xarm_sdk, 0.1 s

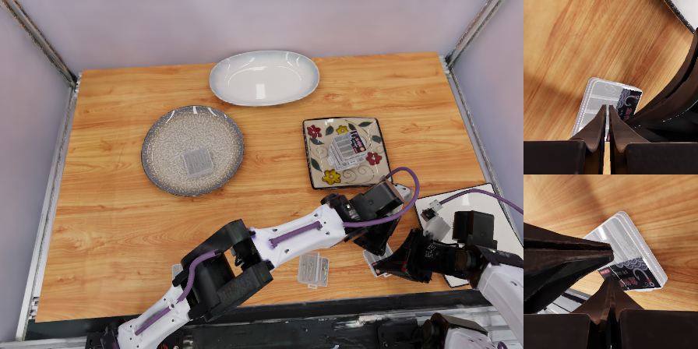R 160 -242 26, 31 51 -81, -33 -74 -59, 0. L 196 -242 25, -5 -67 -74, -60 -57 56, 0. Camera 50 43 795, 40 -1 -91, -2 -100 0
right.set_servo_cartesian([160.3, -241.7, 25.8, -143.8, -3.4, -26.4])
right.set_gripper_position(0)
left.set_servo_cartesian([195.6, -242.0, 25.3, 143.2, -21.8, -31.0])
left.set_gripper_position(0)

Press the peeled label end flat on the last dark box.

right.set_servo_cartesian([155.1, -238.4, 17.2, -143.8, -1.6, -26.9])
left.set_servo_cartesian([193.7, -233.6, 13.6, 145.4, -20.3, -31.8])
